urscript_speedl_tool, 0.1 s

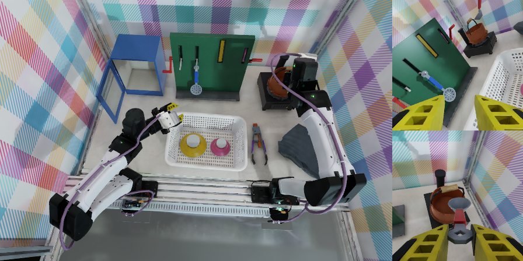R 386 600 538, 40 46 79, 92 -16 -37, 24. L -66 674 432, 78 14 62, 46 55 -70, 32. Camera 944, 0 89 46, 100 0 0

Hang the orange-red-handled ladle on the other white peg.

speedl(in_tool([0.012, -0.006, -0.019, 0.01, -0.06, -0.10]), a=5) # right
rq_move(255) # right
speedl(in_tool([0.000, 0.000, 0.000, 0.01, -0.02, -0.02]), a=5) # left
rq_move(150) # left
